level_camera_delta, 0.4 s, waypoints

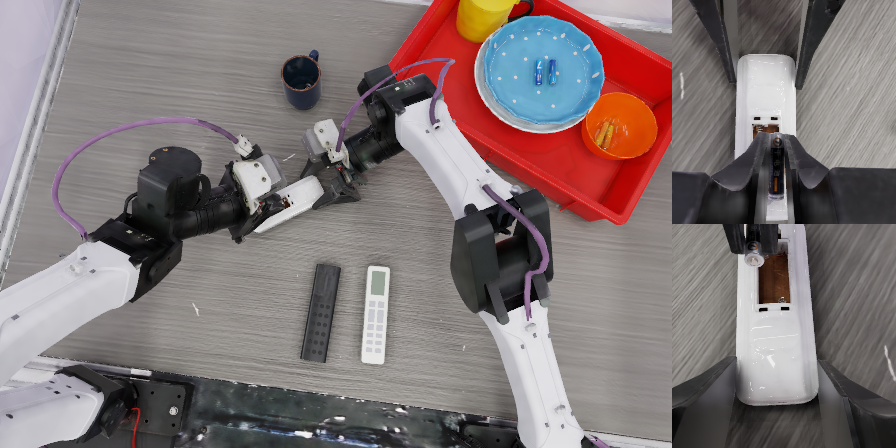R -36 736 224, -85 36 -39, -41 1 91, 49. L -87 687 188, 77 51 38, 45 -2 -89, 9. Camera 756, 0 98 22, 100 0 0

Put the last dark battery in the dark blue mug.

R504502502501501499486 L506483508505501495491
